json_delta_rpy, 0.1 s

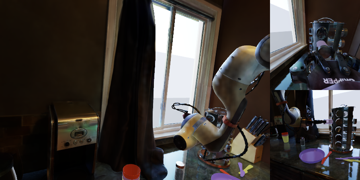R 533 -238 241, 26 -97 -3, -97 -26 0, 44. Camera 32 588 525, 86 -50 -10, -50 -86 8

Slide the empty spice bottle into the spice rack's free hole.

{"arm": {"position": {"x": 0.3, "y": -2.6, "z": 0.0}, "grip": 0.04}}
